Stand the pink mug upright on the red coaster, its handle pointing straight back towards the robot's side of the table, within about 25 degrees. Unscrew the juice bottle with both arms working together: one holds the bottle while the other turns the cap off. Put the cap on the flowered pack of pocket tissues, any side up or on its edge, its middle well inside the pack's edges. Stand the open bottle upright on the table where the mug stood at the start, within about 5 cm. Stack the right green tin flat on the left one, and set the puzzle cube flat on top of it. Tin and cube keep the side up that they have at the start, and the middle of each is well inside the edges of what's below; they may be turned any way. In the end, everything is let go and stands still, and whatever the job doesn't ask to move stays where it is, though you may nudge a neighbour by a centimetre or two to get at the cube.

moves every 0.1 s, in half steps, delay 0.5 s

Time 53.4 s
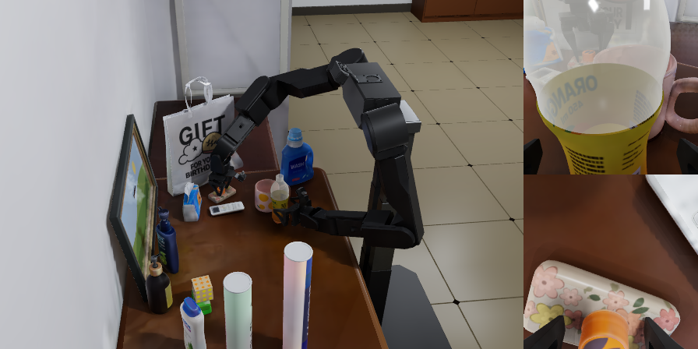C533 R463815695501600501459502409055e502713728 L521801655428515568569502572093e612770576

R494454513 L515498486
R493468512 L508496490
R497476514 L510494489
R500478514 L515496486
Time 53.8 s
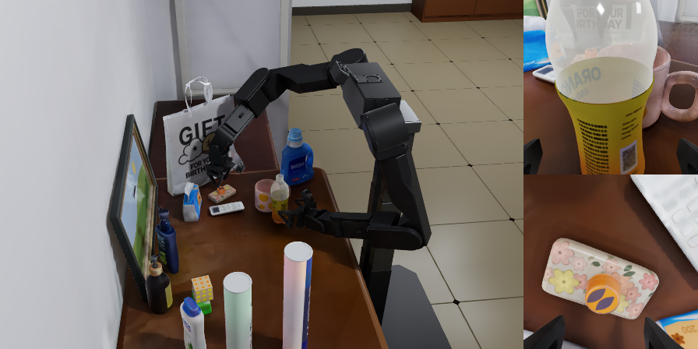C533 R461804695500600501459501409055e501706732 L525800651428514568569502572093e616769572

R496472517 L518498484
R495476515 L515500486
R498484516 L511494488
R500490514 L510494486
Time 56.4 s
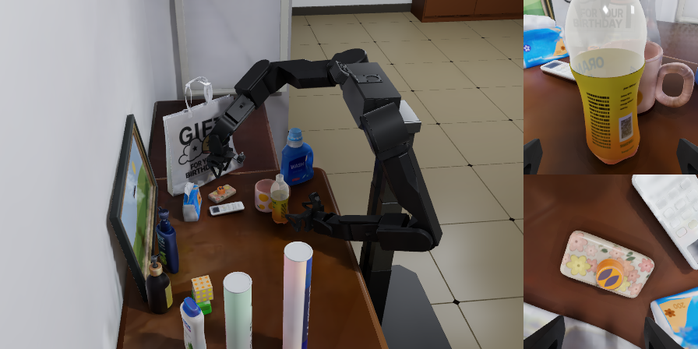C533 R461794696500600501459501409055e502700736 L531799645428514568569501573093e622765567

done
